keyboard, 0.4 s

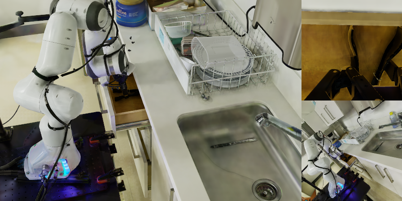R -132 1287 1464, 15 99 4, -25 0 97, 53. Camera 1139, 0 67 74, 100 0 0

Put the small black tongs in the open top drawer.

> z13
